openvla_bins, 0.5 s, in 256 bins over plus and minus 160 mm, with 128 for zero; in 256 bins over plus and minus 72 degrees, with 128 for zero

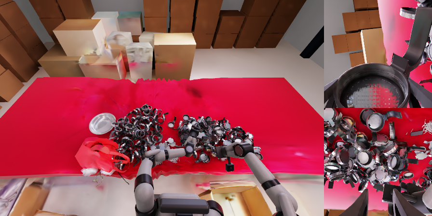R 372 288 887, -5 34 94, -99 11 -9, 27. L 277 157 1115, 37 -54 76, -14 77 62, 72. Camera 1265, 0 -64 -77

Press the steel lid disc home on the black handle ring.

128 128 128 128 128 128 80 135 156 151 79 142 96 87
